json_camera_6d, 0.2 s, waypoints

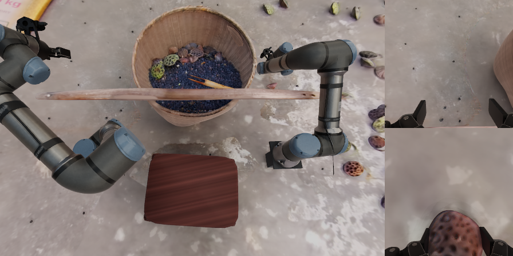R 545 -448 1544, -15 18 97, 71 -66 24, 70. L -576 -309 863, -1 -14 99, 100 -4 0, 88. Camera 1324, 0 -34 -94
{"right": {"position": [0.545, -0.448, 1.544], "rotation": [-0.682, -0.730, 0.031, 0.715, -0.658, 0.239], "gripper": 0.070}, "left": {"position": [-0.576, -0.309, 0.863], "rotation": [-0.040, -0.989, -0.145, 0.999, -0.040, 0.001], "gripper": 0.088}}

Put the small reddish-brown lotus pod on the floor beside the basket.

{"right": {"position": [0.545, -0.447, 1.547], "rotation": [-0.681, -0.732, 0.029, 0.715, -0.656, 0.241], "gripper": 0.088}, "left": {"position": [-0.576, -0.309, 0.863], "rotation": [-0.040, -0.989, -0.145, 0.999, -0.040, 0.001], "gripper": 0.088}}
